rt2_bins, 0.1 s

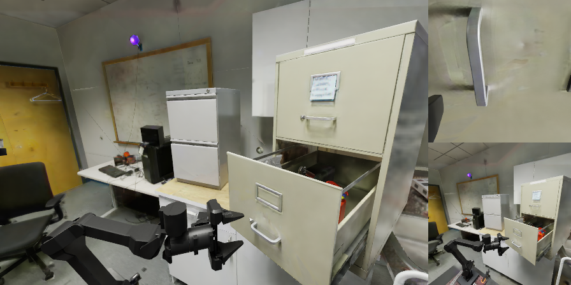R 224 -312 252, 72 -70 -3, 2 -2 100, 86. Camera -168 -488 614, 82 52 -24, 53 -85 -5

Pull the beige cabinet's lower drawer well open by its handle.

1 128 128 128 128 128 128 1
